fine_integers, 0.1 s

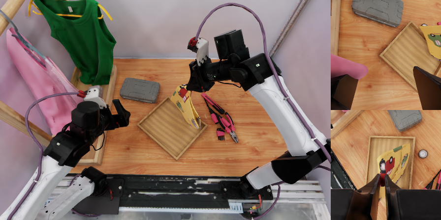R 293 -55 320, 37 70 -61, 80 -58 -19, 9. L 231 214 220, 86 -18 -48, -2 -95 31, 88. Camera -117 11 846, 51 3 -86, 2 -100 -2
29257,-5548,32025,-21962,-9955,-9369,904,23082,21354,21993,24735,1958,14151,8800

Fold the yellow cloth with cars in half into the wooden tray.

25301,-721,35983,-21116,-9894,-11686,264,23086,21355,22002,24733,1961,14156,8800
